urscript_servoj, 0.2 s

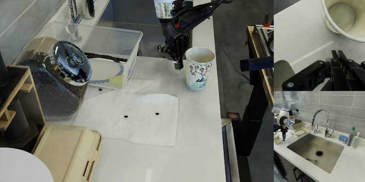R joints 7 19 24 -120 7 131 57, 453 321 207, -22 15 -96, 54 84 1, 8. Camera 492 1124 767, 9 -76 -64, -99 -11 -1
servoj([0.1181, 0.3274, 0.4266, -2.0958, 0.1251, 2.2881, 0.9970])
rq_move(232)

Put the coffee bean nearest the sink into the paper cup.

servoj([0.1034, 0.2901, 0.4313, -2.1113, 0.1414, 2.2570, 0.9854])
rq_move(255)
